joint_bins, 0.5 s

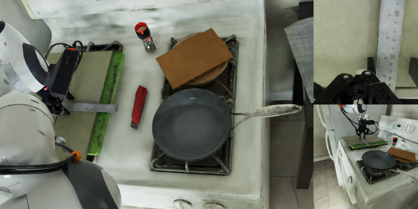R joints 11 32 14 -84 -8 115 -51, 656 261 79, 0 0 -100, -97 23 0, 46. Camera 109 -230 901, 50 22 -84, -5 -96 -28

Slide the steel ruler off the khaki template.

128 129 128 127 128 130 128 132
